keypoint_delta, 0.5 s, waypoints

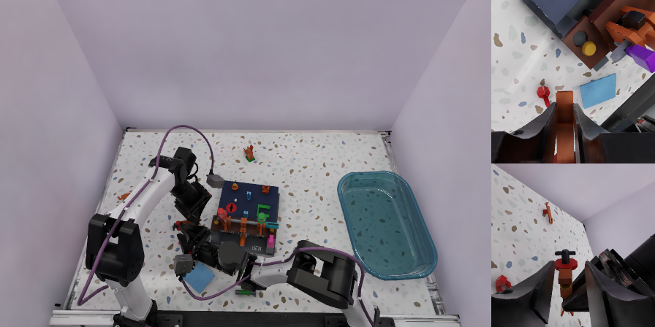R -196 835 331, -91 -4 40, 26 -81 52, 34. L -165 880 388, 36 93 -8, 62 -30 -72, 17. Camera 996, -1 83 56, 100 1 0

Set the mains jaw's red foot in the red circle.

R499505501501511499502504504 L500500500489505513511495487
